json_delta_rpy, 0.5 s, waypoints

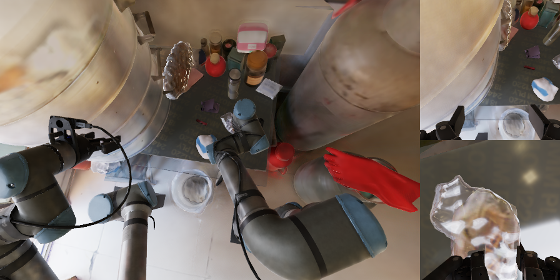R 444 -201 586, 0 0 -100, -97 24 0, 40. L 261 229 954, 50 0 -87, 0 -100 0, 88. Camera 157 -179 1573, 22 11 -97, 16 -98 -8

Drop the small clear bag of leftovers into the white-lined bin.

{"right": {"position": {"x": -136.7, "y": 80.2, "z": 133.6}, "rotation": {"roll": 11.1, "pitch": 22.9, "yaw": 25.5}, "grip": 0.00}}
